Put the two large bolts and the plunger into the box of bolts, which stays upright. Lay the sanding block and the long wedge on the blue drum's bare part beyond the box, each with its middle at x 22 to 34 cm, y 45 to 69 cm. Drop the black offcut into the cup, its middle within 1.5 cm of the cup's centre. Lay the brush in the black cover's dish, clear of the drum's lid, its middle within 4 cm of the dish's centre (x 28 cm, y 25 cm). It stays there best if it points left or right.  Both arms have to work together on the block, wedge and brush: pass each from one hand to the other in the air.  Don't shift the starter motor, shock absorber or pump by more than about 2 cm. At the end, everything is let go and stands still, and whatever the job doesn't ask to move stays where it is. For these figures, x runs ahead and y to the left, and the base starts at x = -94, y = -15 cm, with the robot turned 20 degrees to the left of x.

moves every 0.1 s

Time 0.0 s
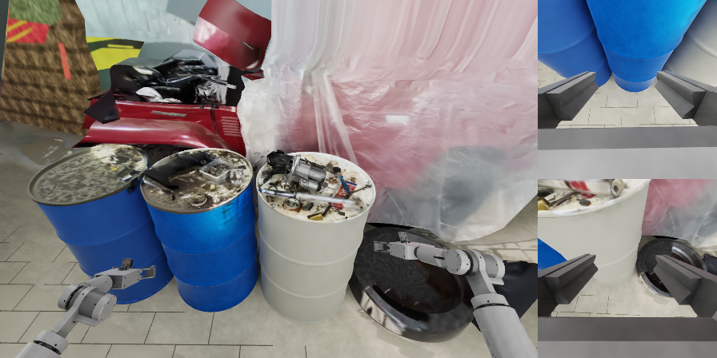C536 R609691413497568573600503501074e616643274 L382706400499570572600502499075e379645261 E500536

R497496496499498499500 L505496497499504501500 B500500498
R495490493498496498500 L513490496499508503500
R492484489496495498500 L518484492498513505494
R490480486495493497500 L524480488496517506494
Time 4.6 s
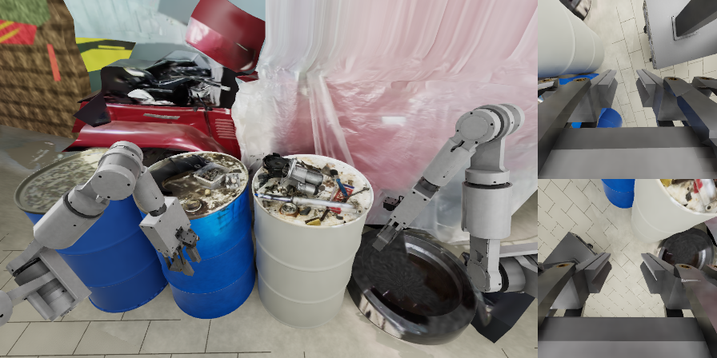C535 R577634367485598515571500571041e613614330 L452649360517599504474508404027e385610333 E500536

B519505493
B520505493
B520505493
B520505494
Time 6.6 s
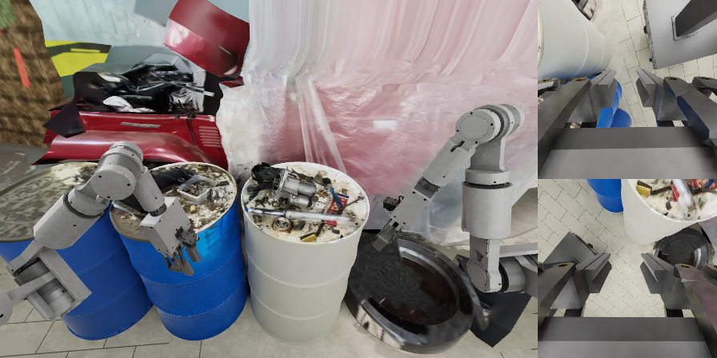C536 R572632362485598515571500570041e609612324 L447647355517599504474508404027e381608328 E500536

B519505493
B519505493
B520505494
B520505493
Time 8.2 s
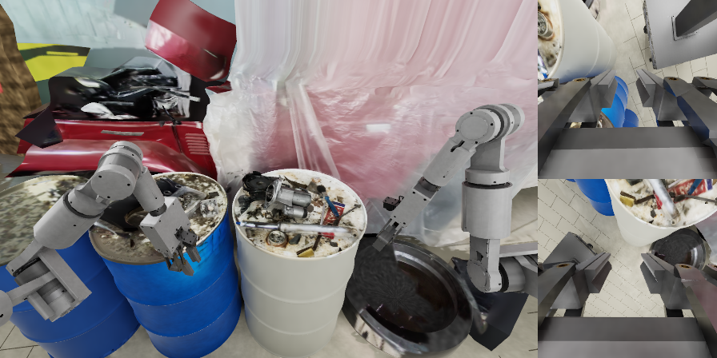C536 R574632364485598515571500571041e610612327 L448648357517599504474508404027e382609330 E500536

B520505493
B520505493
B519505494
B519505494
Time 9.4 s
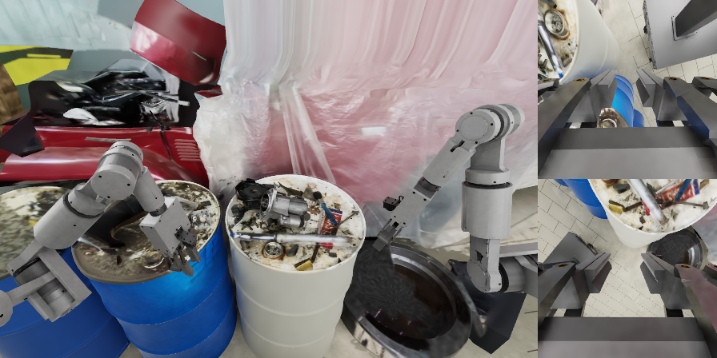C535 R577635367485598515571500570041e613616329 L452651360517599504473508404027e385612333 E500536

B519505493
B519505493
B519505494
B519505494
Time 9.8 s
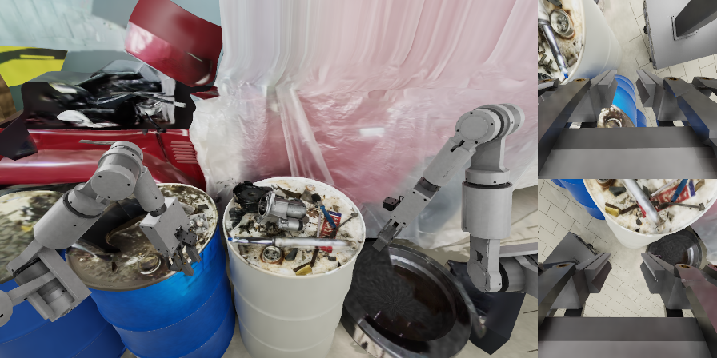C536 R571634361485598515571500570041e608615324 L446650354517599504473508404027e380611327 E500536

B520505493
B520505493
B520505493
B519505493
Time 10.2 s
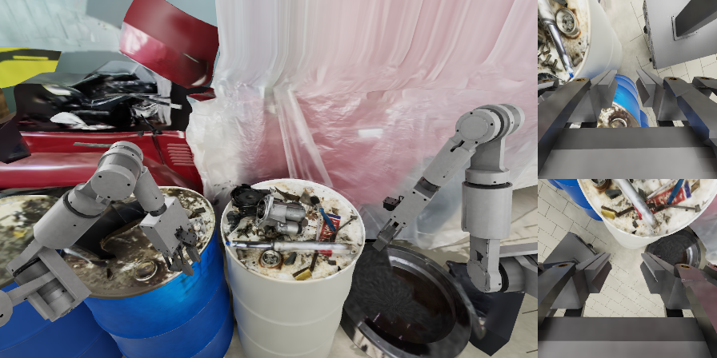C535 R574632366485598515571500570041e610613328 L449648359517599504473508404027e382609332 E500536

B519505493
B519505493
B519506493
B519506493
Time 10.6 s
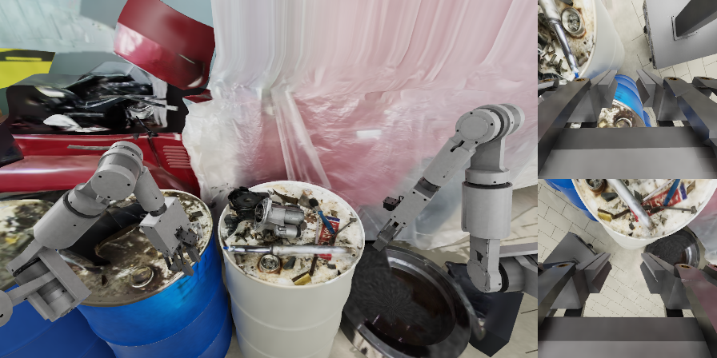C536 R569635366485598515570500571041e605616329 L444651358517599504474508404027e377612330 E500536

B519506493
B519505494
B519505494
B519505493
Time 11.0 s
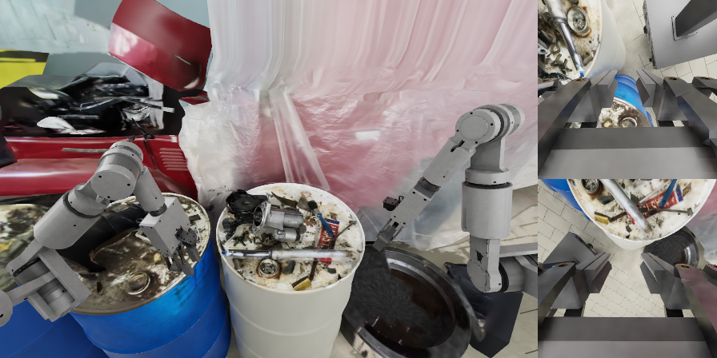C535 R569634362485598515571500570041e605614325 L443649356517599504473508404027e377610329 E500536

B519505493
B519505493
B519505493
B519505493
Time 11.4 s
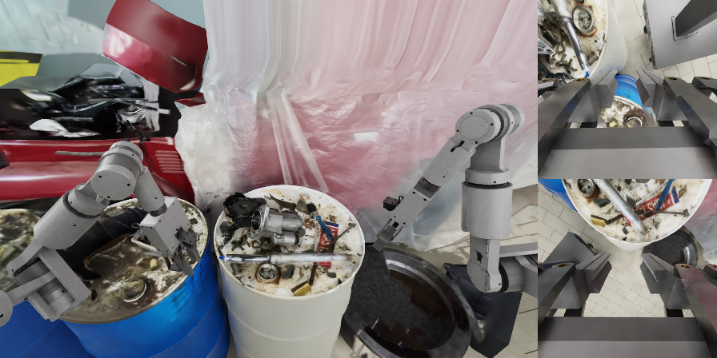C535 R579629363485598515571500571041e615610325 L454645356517599504474508404027e387606328 E500536

B519505493
B519505493
B519504493
B519504494
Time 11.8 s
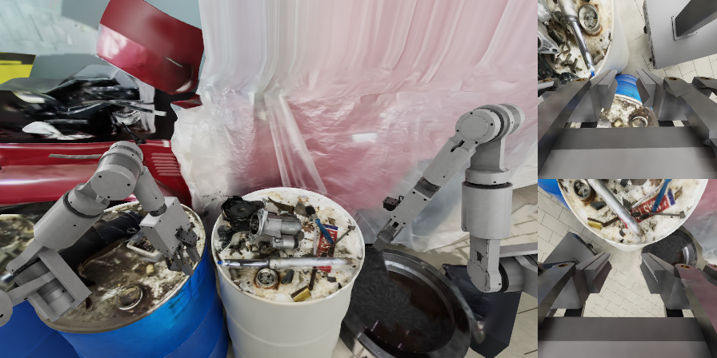C535 R573630366485598515571500571041e609611328 L447646359517599504474508404027e381607331 E500536

B519504494
B520504493
B520504493
B520504493
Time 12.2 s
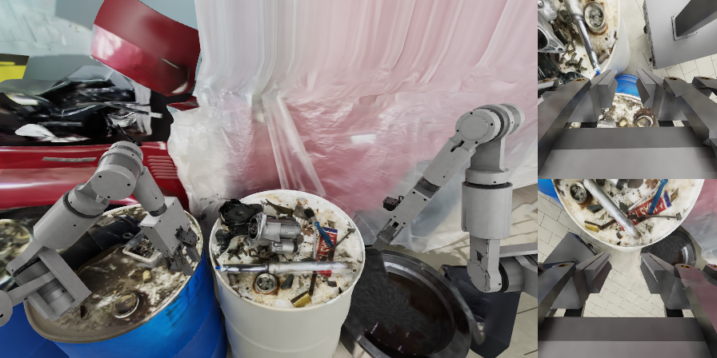C535 R576633367485598515571500570041e612614329 L451649360517599504473508404027e384610333 E500536

B520504493
B519503493
B519503493
B519503493
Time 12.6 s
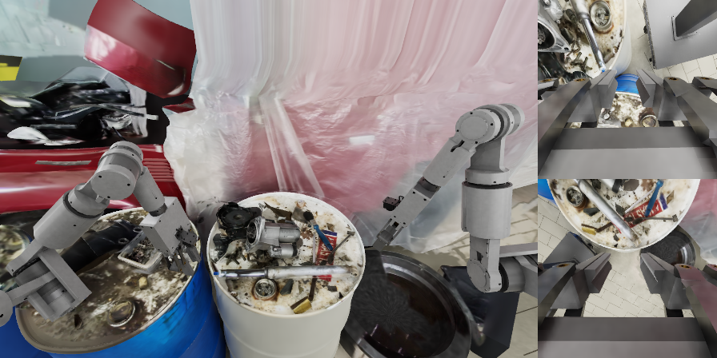C535 R575635366485598515571500571041e611615328 L450651359517599504474508404027e383612332 E500536

B520503493
B520503494
B520503493
B520503493
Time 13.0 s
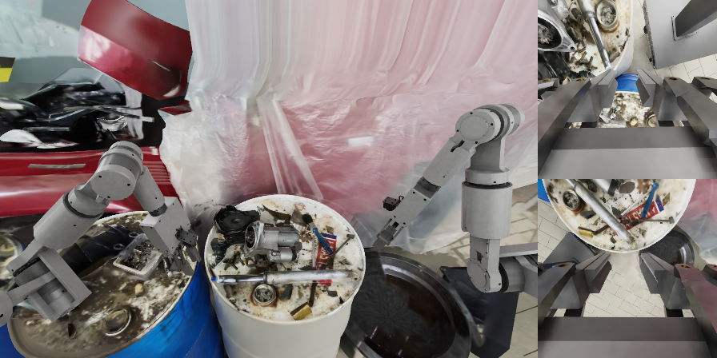C535 R571632363485598515571500570041e607612325 L446647357517599504473508404027e379608330 E500536

B520503493
B520503493
B520503493
B520503493
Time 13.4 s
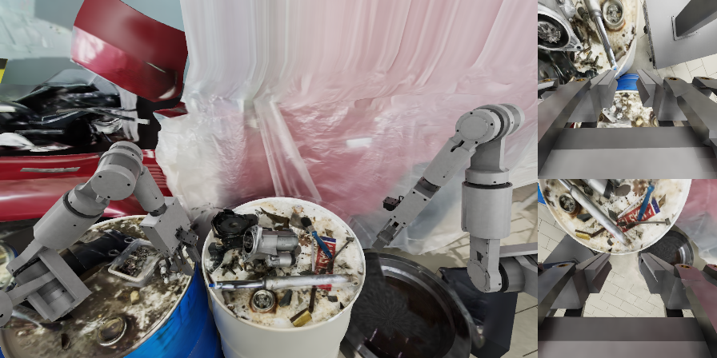C536 R575630364485598515571500571041e611610327 L449645357517599504474508404027e383606330 E500536

B519503494
B519503494
B519503493
B520503493
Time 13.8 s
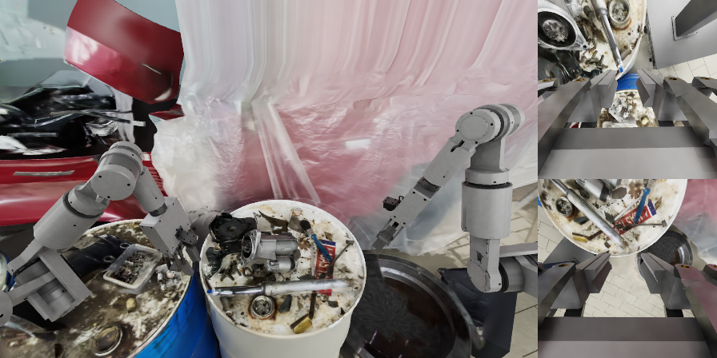C536 R573632369485598515571500571041e610612331 L448647361517599504474508404027e382609333 E500536

B520503493
B520503493
B520503493
B520503493
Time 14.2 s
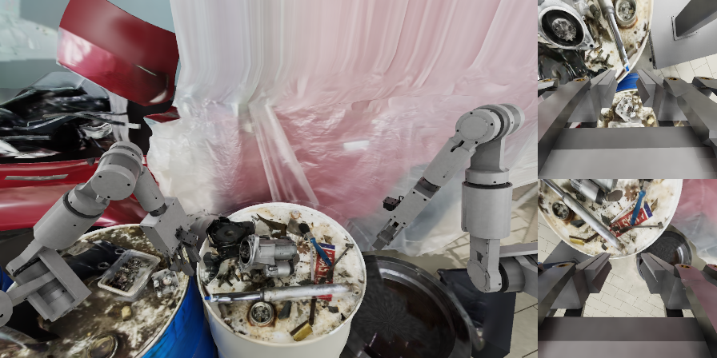C535 R573632363485598515571500570041e609613325 L447648356517599504473508404027e381609329 E500536

B520503493
B519503494
B519503493
B519503493
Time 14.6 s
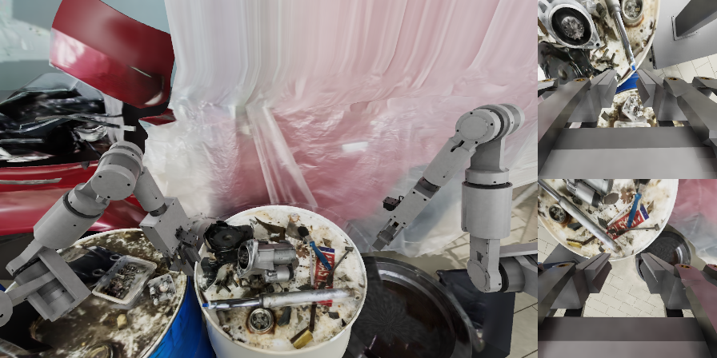C535 R575630365485598515571500570041e611610328 L449645359517599504473508404027e383606332 E500536

B520503493
B520503493
B520503493
B520503493
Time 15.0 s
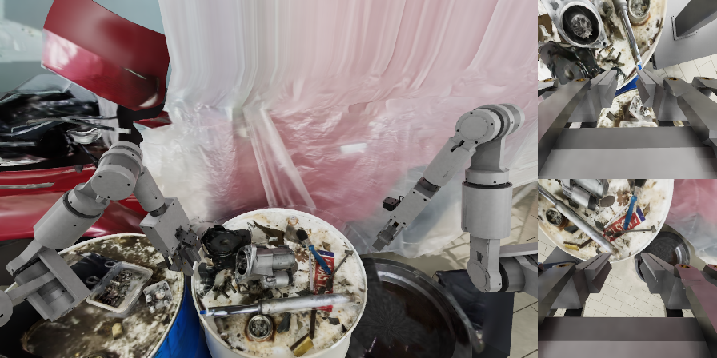C536 R575633365485598515571500570041e611613328 L449648359517599504473508404027e383609332 E500536

B520503493
B520503494
B515502495
B510501497
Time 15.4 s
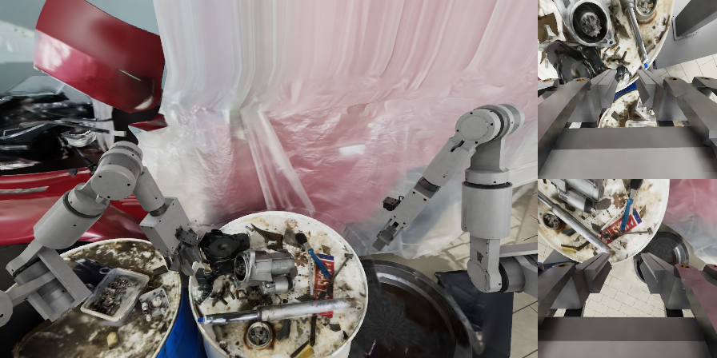C535 R572631365485598515571500570041e609612327 L447647358517599504474508404027e381608330 E500536

B505500498
hold
hold
hold
L502504500500502500500e501501499
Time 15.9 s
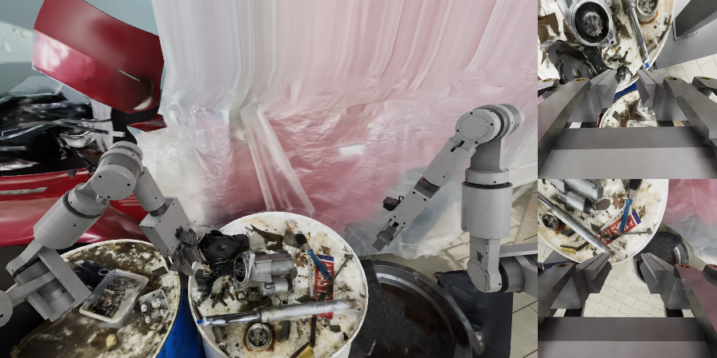C535 R569633359485598515572500569041e605613321 L443648354517599504471508405027e377610327 E500536

L508514501498505499500e503504497
L516527502495508498500e505508495
L521538502494511497500e508510493
L521546502495513497500e509513490
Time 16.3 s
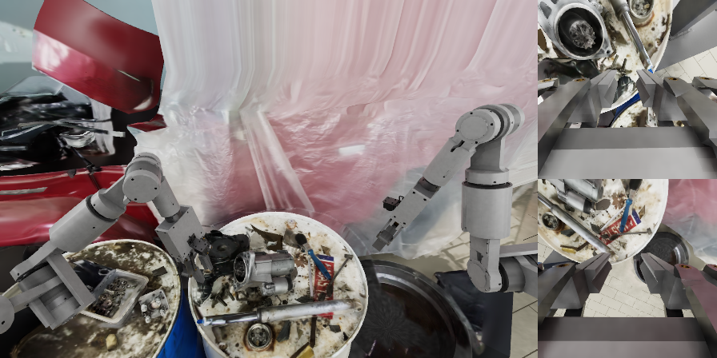C535 R569633359485598515572500569041e605613321 L451661355520598495457504410027e379612325 E500536

L519551501495513497500e509513489
L515552501496512497500e508513490
L511547500497510497500e507511490
L507538499498508498500e506509492
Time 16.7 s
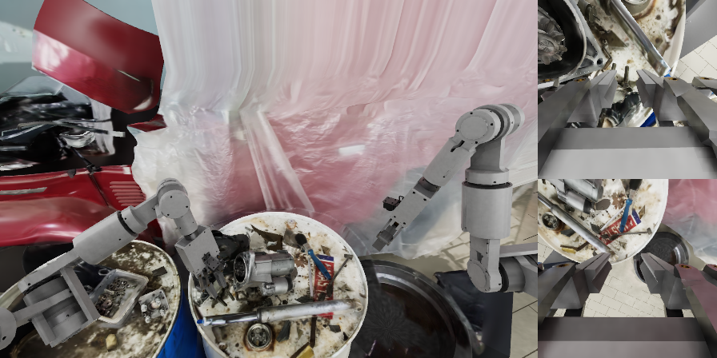C535 R569633359485598515572500569041e605613321 L456681355522596486441502419027e382617321 E500536

L504523499499505499500e504506495
L501509499e501502498
hold
hold
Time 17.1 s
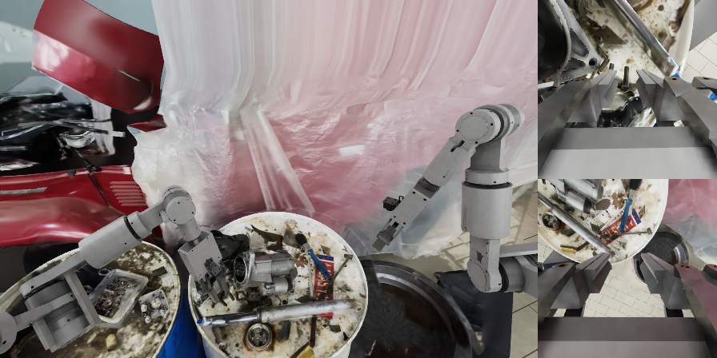C535 R569633359485598515572500569041e605613321 L457686355522596485439501421027e383618320 E500536

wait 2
L500503500
L501505500
L501505500
L500505500
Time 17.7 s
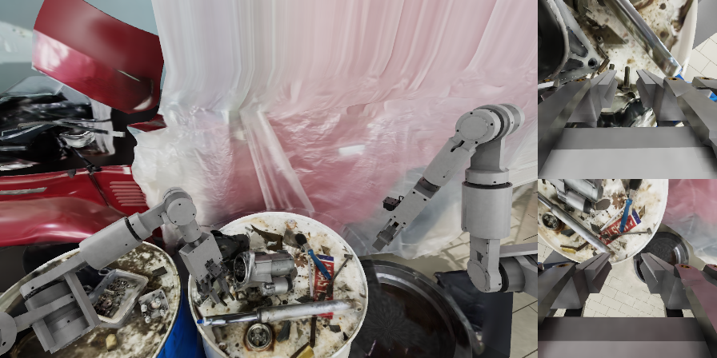C535 R569633359485598515572500569041e605613321 L457687355522596485439502421027e383618320 E500536

L500505500
L500505500
L501504499
L501503499
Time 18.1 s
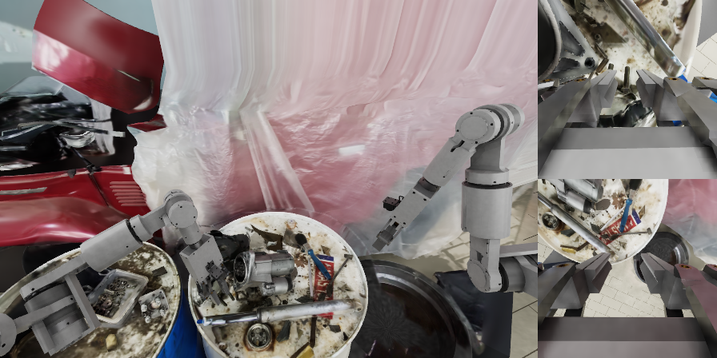C535 R569633359485598515572500569041e605613321 L458689355522596485439502421027e383619319 E500536

L500503500
L500503500
L500503500
L500503500500499500495
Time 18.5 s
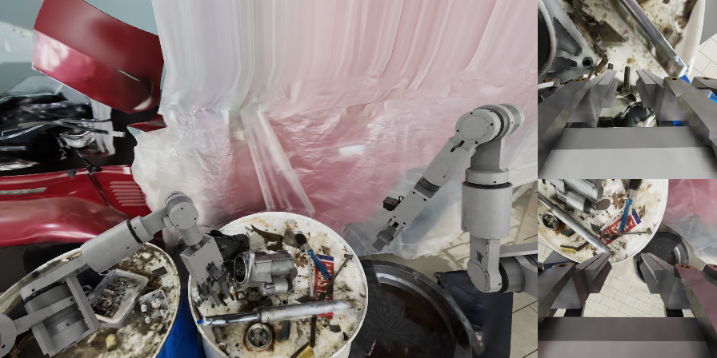C535 R569633359485598515572500569041e605613321 L458690355522596485439502421026e383619319 E500536

L500503500500499500495
L500503500
L500503500
L500503499
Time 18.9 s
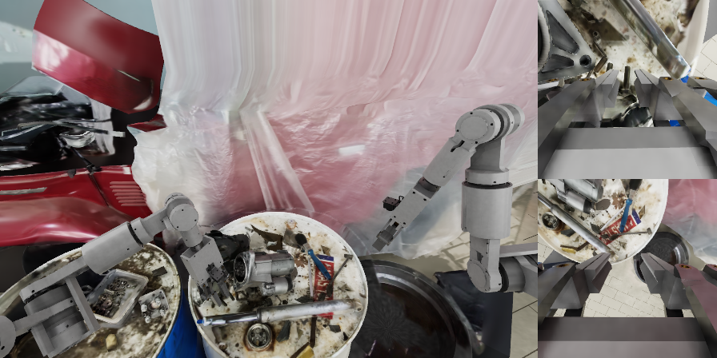C535 R569633359485598515572500569041e605613321 L458691355523596485440502420021e383620318 E500536

L501504500
L501503500
hold
hold
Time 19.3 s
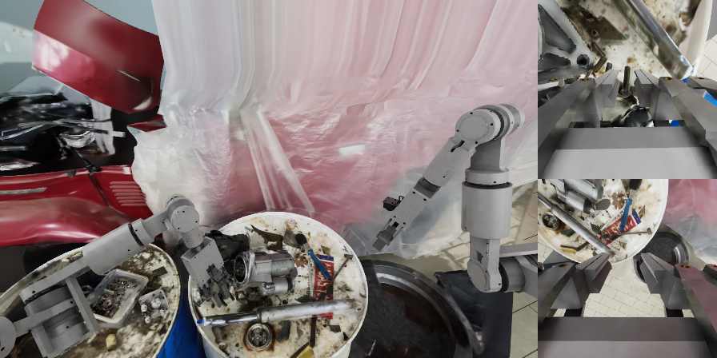C535 R569633359485598515572500569041e605613321 L458692354523596485440501420021e384620318 E500536

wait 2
L500502500
L500503500
L500503500
L500502500
L500503500
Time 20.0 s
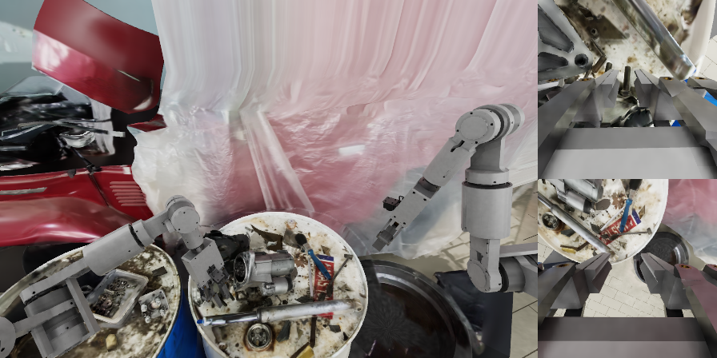C535 R569633359485598515572500569041e605613321 L458693355523596485440502420021e384620318 E500536

L499503500
L500503499501501500500
L500502500
L500503500
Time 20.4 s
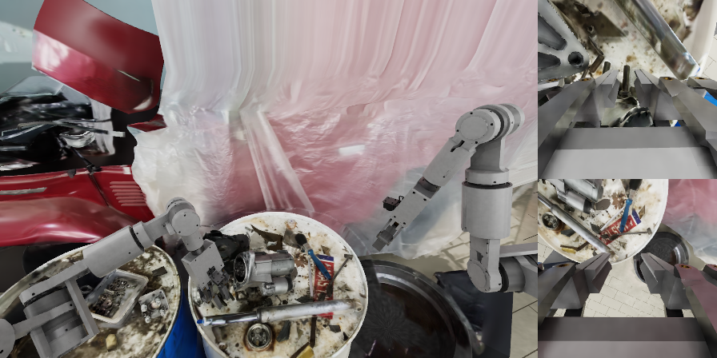C535 R569633359485598515572500569041e605613321 L458694354522596485439502420021e384621317 E500536

L500503500
L500503500
L500503500
L500503500
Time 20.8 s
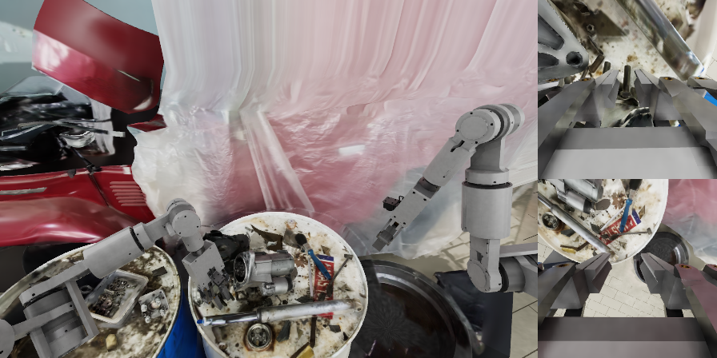C535 R569633359485598515572500569041e605613321 L458695354522596486439502421021e384621317 E500536

L500502500
L500502500
L500503500
L500500500
L500500500
L500500500
L500499500
L499499499
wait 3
L500500500500500500479
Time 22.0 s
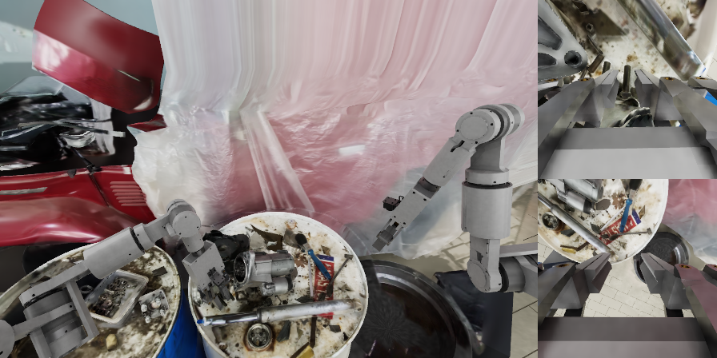C535 R569633359485598515572500569041e605613321 L458695354522596485439502421016e384621317 E500536

L500500500500500500479
L501500501500500500490
L500500501500500500493
L500499500500500500493
L500500500500500500493
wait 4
L501498495
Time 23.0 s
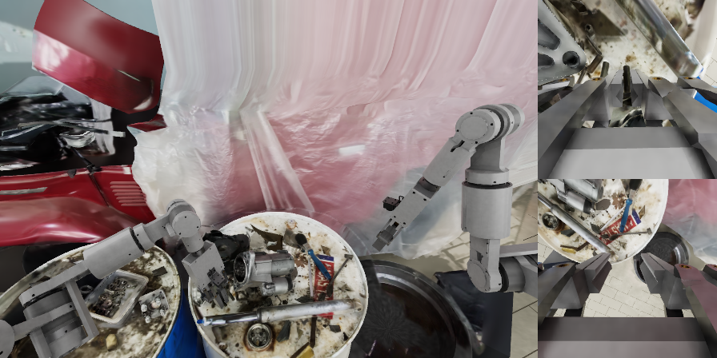C535 R569633359485598515572500569041e605613321 L458695354522596485439502421008e383621317 E500536

L502495491
L501487494
L500480498
L500473493
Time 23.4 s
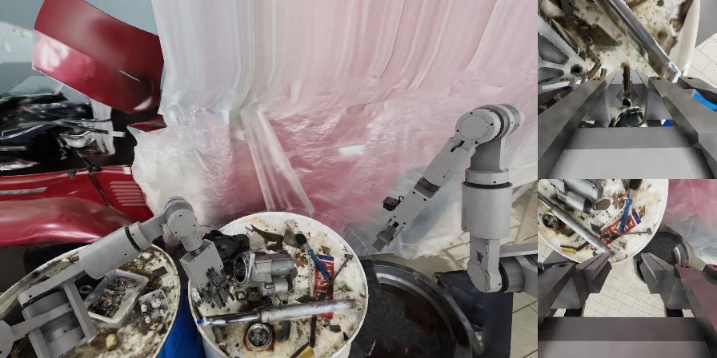C535 R569633359485598515572500569041e605613321 L458689351522597485439502421008e383621317 E500536

L499467487
L498465480
L497463475
L497464475
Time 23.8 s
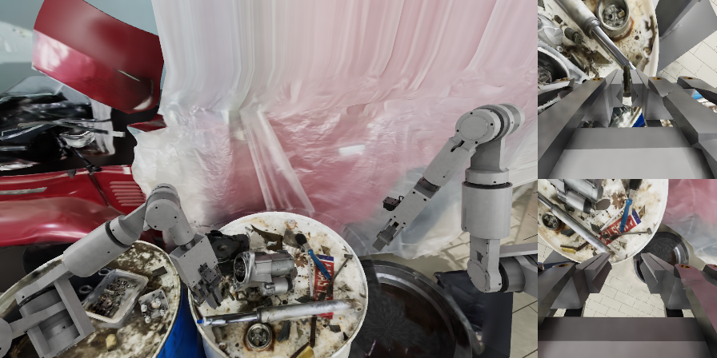C535 R569633359485598515572500569041e605613321 L457673342522597485439502421008e381620318 E500536

L497466476
L498474482
L499481487
L499490494
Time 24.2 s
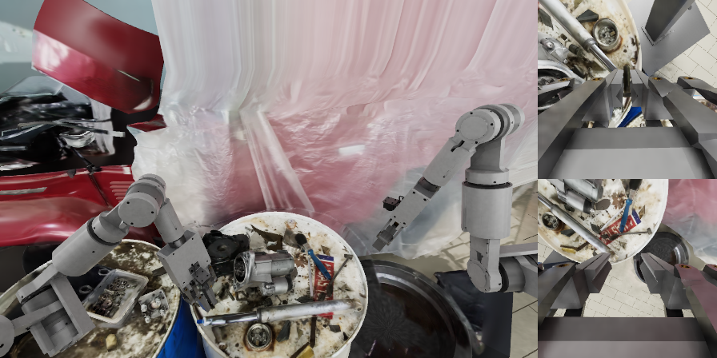C535 R569633359485598515572500569041e605613321 L455663335522597486439502421008e382620319 E500536

L500498499
hold
hold
L482504511500496502493e490500499
L435512537502486507493e463500495
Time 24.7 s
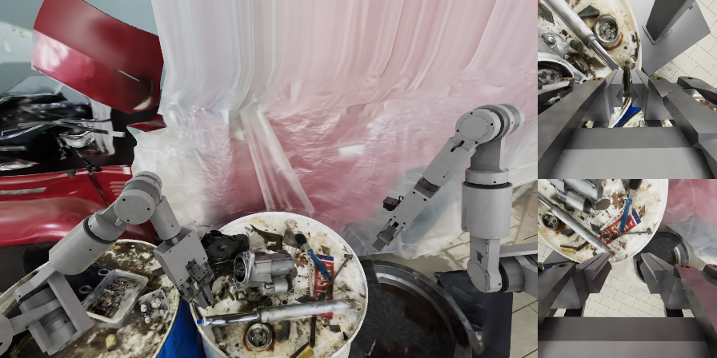C535 R569633359485598515572500569041e605613321 L449663339520597487443501418008e377619318 E500536

L382515558504476512493e435497489
L349512556505472515493e422492482
L354502540505474515493e430488479
L399497520503483511493e455490485
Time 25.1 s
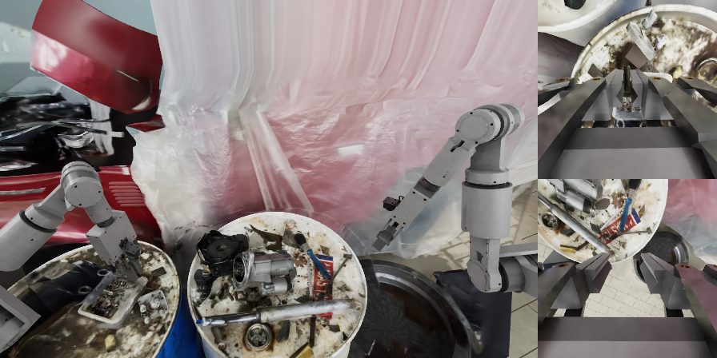C535 R569633359485598515572500570041e605613321 L392666361503600499478500403008e351616313 E500536

L460498506501494505493e483496493
L493500501
hold
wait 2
L501505500
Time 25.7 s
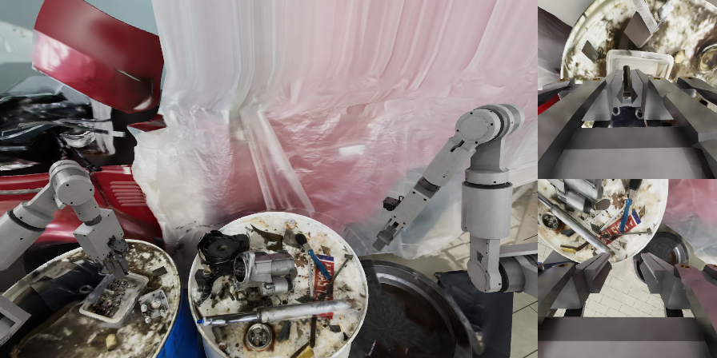C535 R569633359485598515572500569041e605613321 L386666362500600500480500402008e347615311 E500536

L501511500
L501513500
L501512500
L501512499
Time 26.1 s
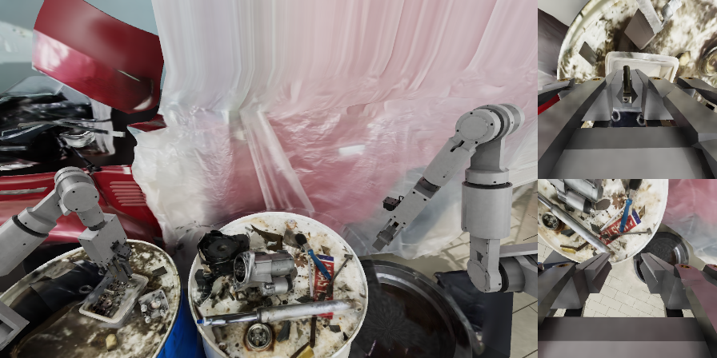C535 R569633359485598515572500569041e605613321 L387670362500600500480500402008e347617310 E500536

L501512499
L501512500
L501512500
L500512500
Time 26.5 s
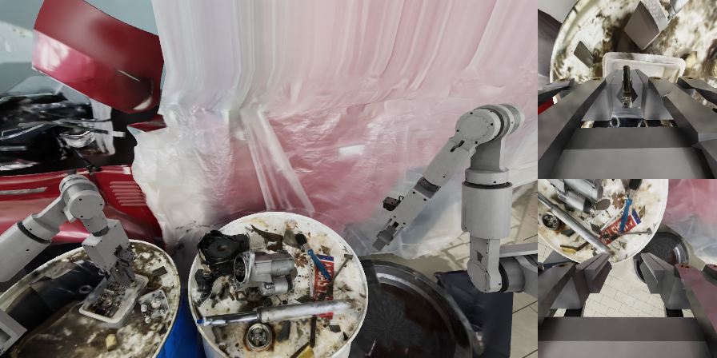C535 R569633359485598515572500569041e605613321 L388675362500600500480500402008e347618308 E500536

L501512500
L501513499
L500513500
L500512500
